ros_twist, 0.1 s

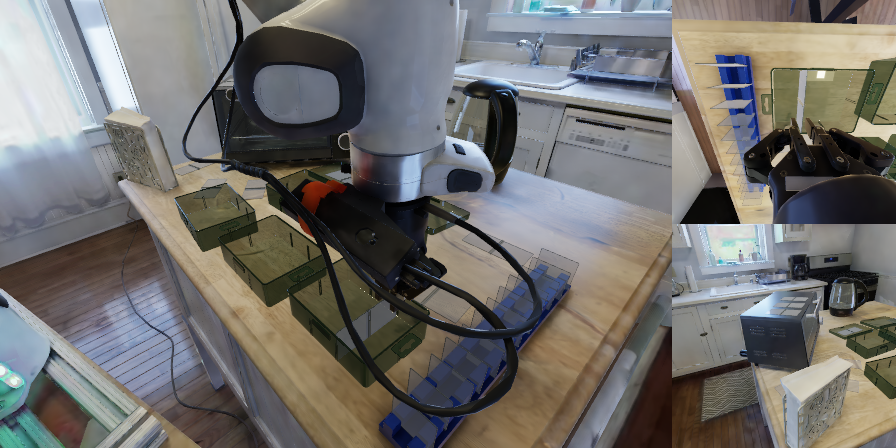R 321 -439 60, 7 1 -100, 31 95 3, 22. Camera 9 -560 384, 71 45 -54, 52 -85 -4

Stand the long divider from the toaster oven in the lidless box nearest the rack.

twist: {linear: {x: 0.002, y: 0.001, z: 0.008}, angular: {x: 0.00, y: 0.00, z: 0.00}}
gripper: {position: 0.022}
